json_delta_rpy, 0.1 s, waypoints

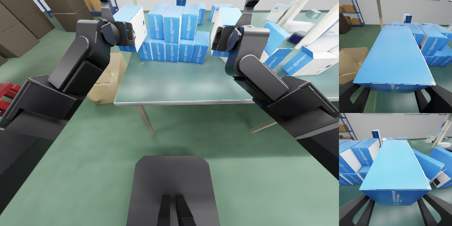R 662 -209 198, 93 -15 -34, -16 -99 0, 82. L 711 215 196, 93 -14 -35, -15 -99 1, 82. Base. Camera 217 27 382, 50 -1 -87, 0 -100 0

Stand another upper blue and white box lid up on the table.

{"right": {"position": {"x": -22.2, "y": -2.9, "z": -1.1}, "rotation": {"roll": 0.2, "pitch": 0.7, "yaw": -1.5}, "grip": 0.65}, "left": {"position": {"x": -31.0, "y": 5.5, "z": 1.1}, "rotation": {"roll": 0.2, "pitch": 0.4, "yaw": -2.6}, "grip": 0.65}, "base": {"forward": -0.4, "left": -0.1, "turn_left": 0.0}}
